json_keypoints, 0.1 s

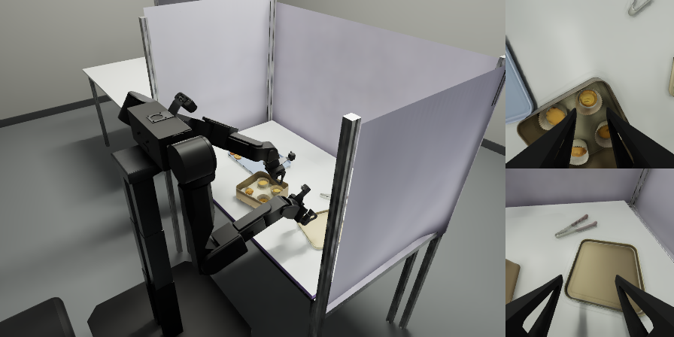R 448 -273 97, 85 -5 -53, -7 -100 -3, 79. L 496 -24 82, 26 -9 -96, -26 -97 2, 44. Camera -396 -1059 1075, 49 67 -56, 81 -59 0
{"right": {"points": [346.1, -267.3, 159.7, 451.5, -223.6, 97.8, 444.5, -322.2, 95.2]}, "left": {"points": [465.1, -13.9, 197.2, 487.6, -55.0, 82.2, 504.2, 6.5, 81.1]}}

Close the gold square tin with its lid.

{"right": {"points": [358.2, -296.6, 162.5, 456.7, -264.3, 88.6, 446.2, -348.6, 86.6]}, "left": {"points": [463.3, -3.9, 226.5, 485.9, -50.2, 113.4, 506.6, 11.2, 111.0]}}
